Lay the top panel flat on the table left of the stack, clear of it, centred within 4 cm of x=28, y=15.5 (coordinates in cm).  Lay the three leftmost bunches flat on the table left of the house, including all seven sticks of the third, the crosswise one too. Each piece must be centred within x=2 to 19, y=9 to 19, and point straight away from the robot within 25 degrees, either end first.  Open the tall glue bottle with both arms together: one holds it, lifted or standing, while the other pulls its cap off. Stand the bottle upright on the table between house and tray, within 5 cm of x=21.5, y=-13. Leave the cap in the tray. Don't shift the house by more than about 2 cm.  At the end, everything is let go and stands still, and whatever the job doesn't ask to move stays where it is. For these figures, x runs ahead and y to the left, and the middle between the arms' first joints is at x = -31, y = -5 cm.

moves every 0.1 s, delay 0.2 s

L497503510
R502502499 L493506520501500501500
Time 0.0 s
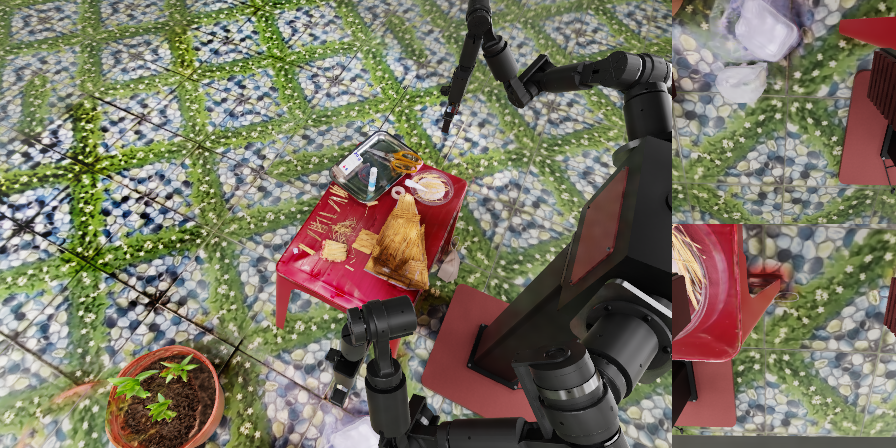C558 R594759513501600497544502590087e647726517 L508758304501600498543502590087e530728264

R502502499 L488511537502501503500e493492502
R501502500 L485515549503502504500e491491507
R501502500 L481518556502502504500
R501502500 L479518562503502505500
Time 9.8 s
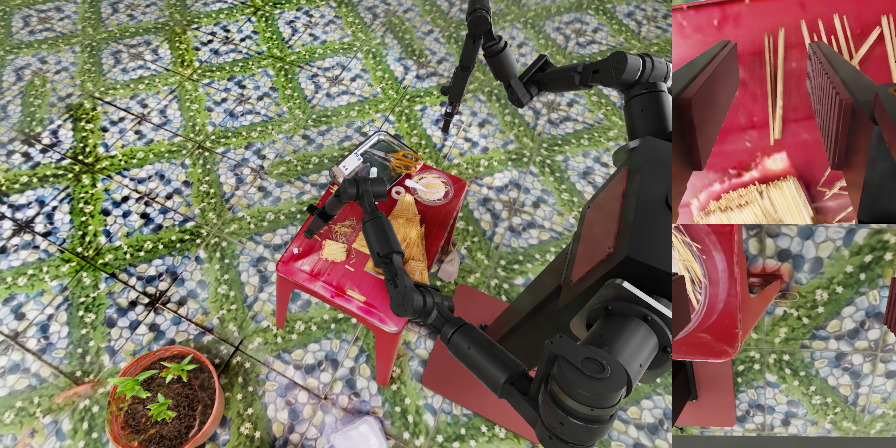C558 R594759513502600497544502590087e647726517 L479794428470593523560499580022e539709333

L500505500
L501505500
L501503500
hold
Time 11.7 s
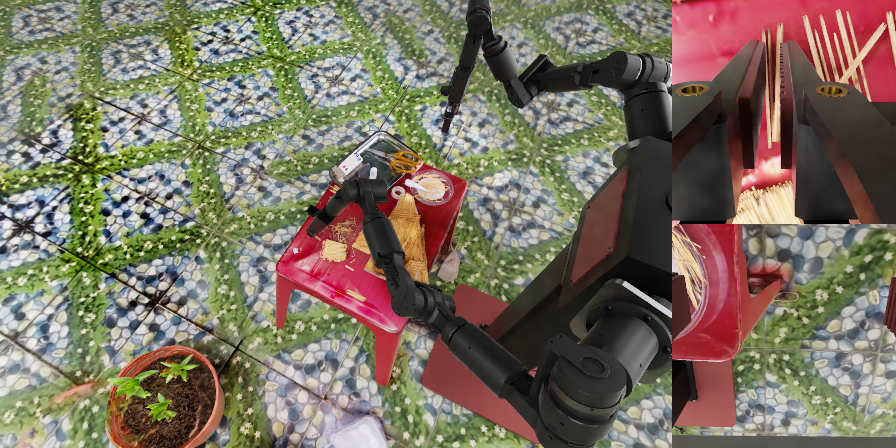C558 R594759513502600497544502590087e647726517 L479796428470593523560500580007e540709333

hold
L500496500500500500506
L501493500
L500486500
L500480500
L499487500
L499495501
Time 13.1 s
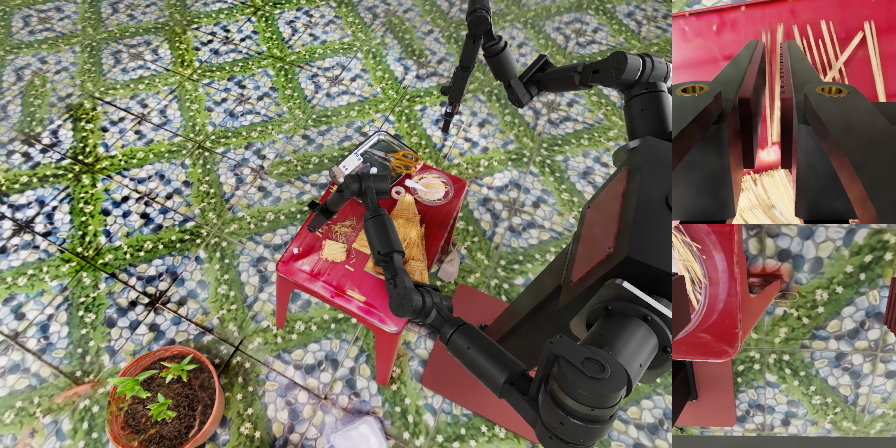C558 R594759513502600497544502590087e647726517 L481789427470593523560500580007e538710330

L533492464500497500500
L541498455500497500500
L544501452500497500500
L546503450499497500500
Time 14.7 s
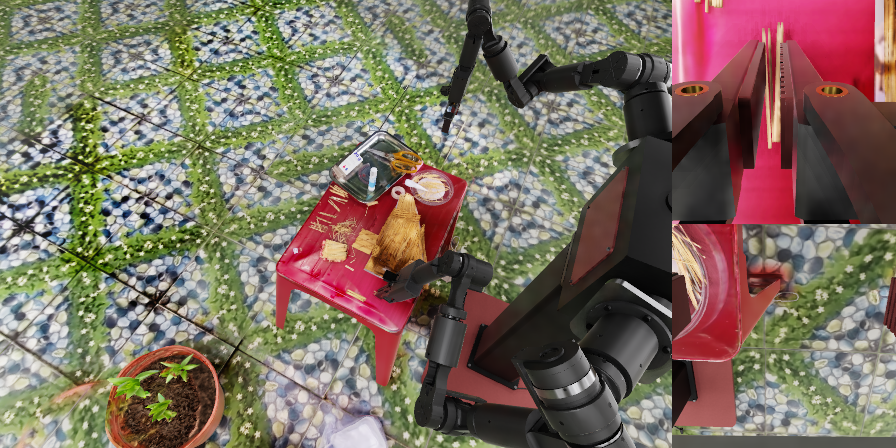C558 R594759513502600497544502590087e647726517 L533796373468593518547499588007e554744285

L500500500500500500510
L500500500500500500507
hold
hold
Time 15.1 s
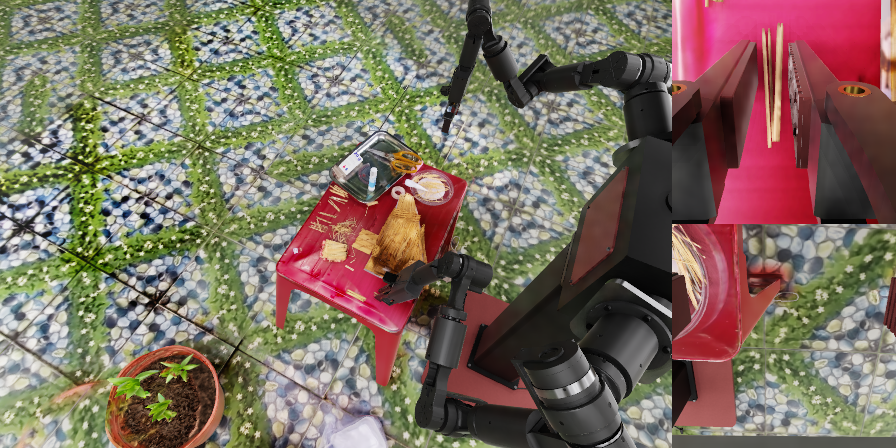C558 R594759513502600497544502590087e647726517 L533796373468593518547499588016e553744285

hold
L499490501
L498480503
L487475518501506501500
L476473533501512501500
L466482546502516501500
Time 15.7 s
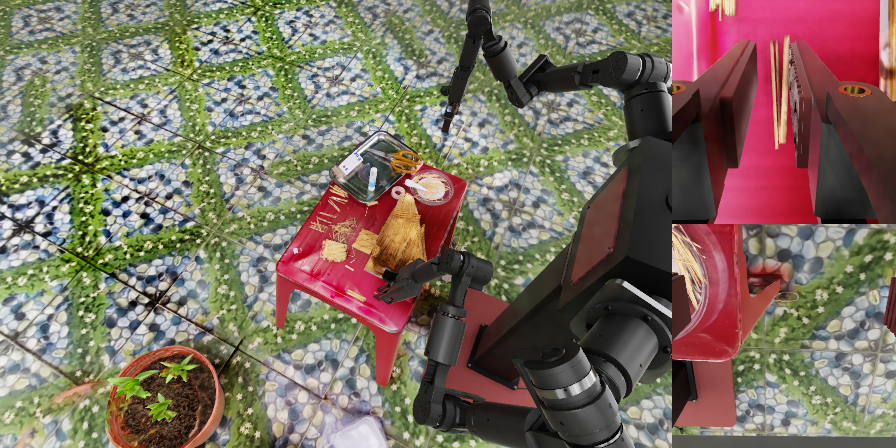C558 R594759513502600497544502590087e647726517 L531790376468593519551500586016e550742288

L459493553502518501500
L457498554502518501506
L457497555502519502506
L457497555502519501508
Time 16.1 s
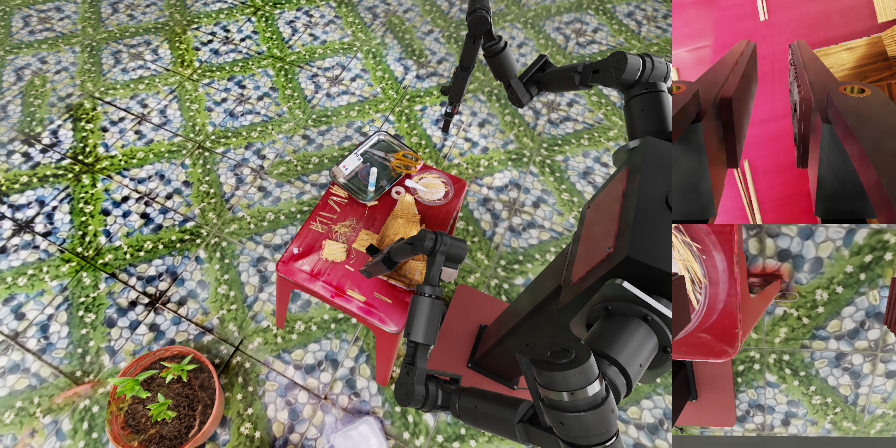C558 R594759513502600497544502590087e647726517 L517787396473592528572500569016e540734297

L457498554502518501505
L457497554502518501506
L458497555502519501500
L461502551502516500505
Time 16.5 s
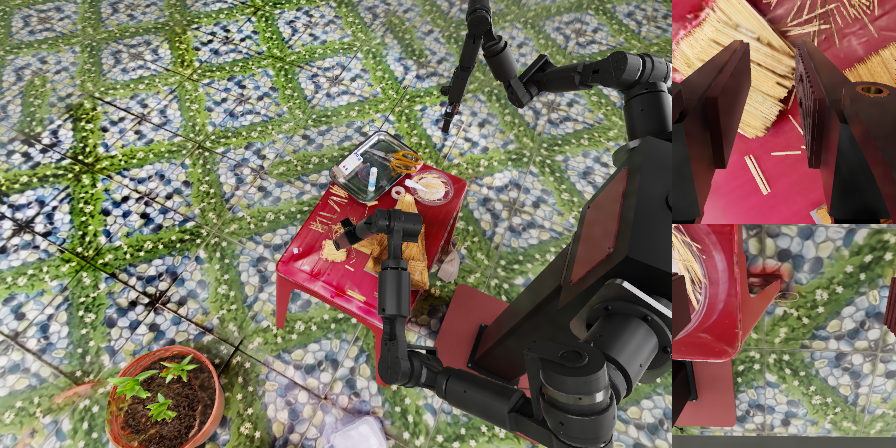C558 R594759513502600497544502590087e647726517 L500787418481591537590501544023e532722308

L466508547502513500500
L479514531501506500500
L490517517
L497512506
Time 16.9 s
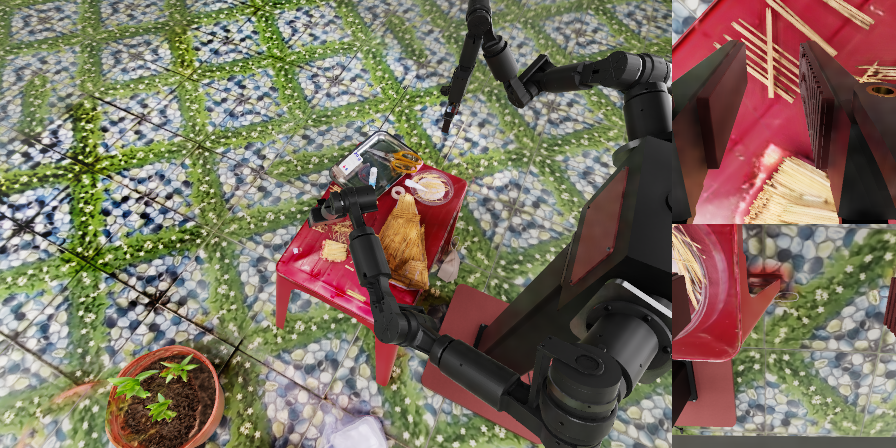C558 R594759513502600497544502590087e647726517 L485789436487590542596502527026e531711323

L500504502
hold
hold
hold
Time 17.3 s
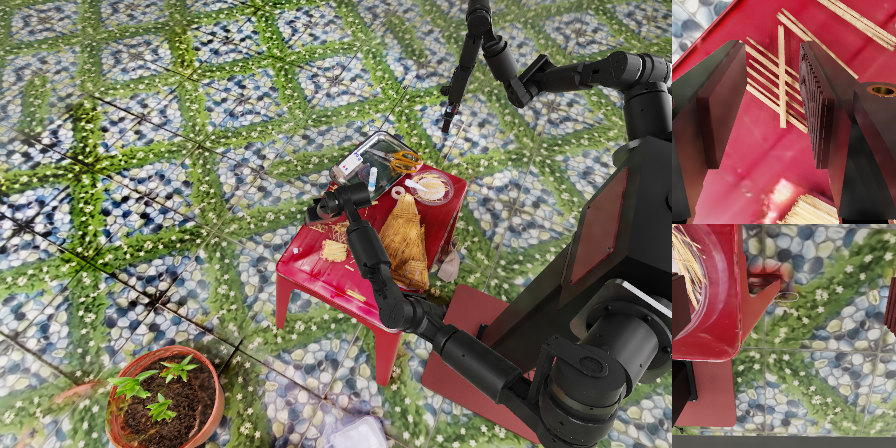C558 R594759513502600497544502590087e647726517 L484793436487590541596501527026e533708327

hold
L500502503501499500488
L501505506502497500488
L502506504502497500491
L501506500
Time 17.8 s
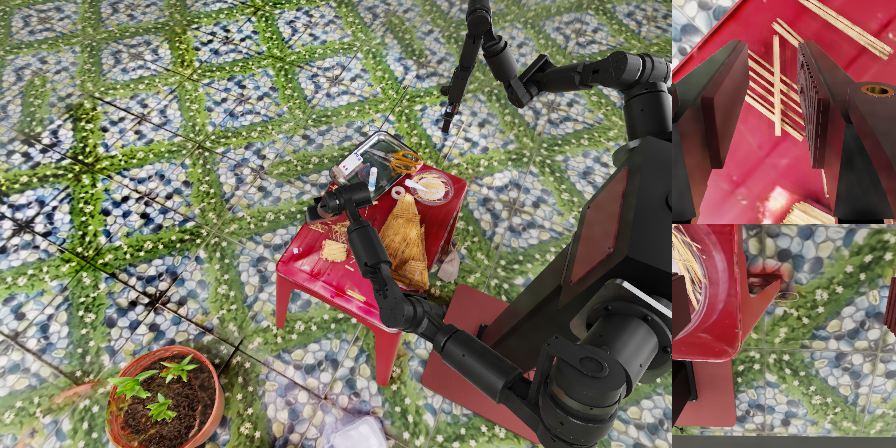C558 R594759513502600497544502590087e647726517 L485793439487589543596500529013e534709327

L500506499
L500504500
L500503500
L500501500
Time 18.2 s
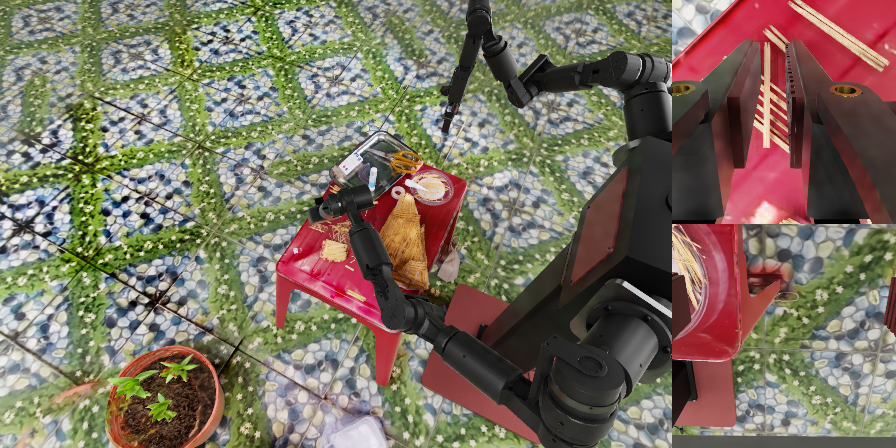C558 R594759513502600497544502590087e647726517 L485795439487589544595499530012e534710327

hold
hold
hold
L500500500500500500488
L500500500500500500488
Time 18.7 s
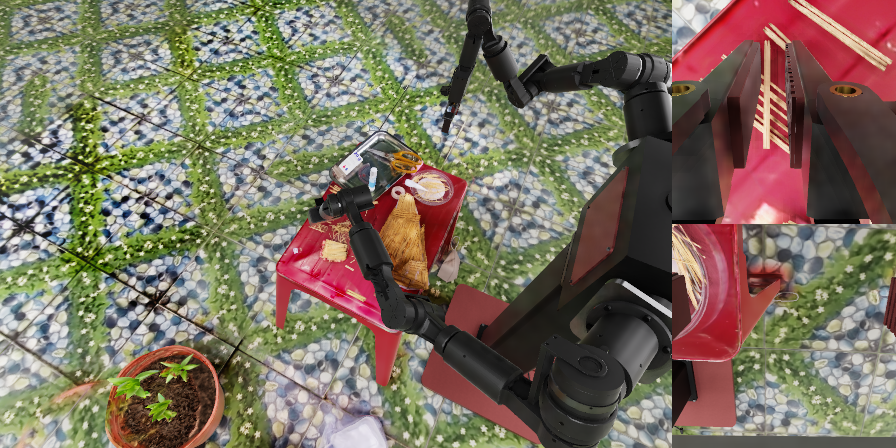C558 R594759513502600497544502590087e647726517 L485795439487589544595500530012e534710327

L500500499499500500494
hold
hold
hold
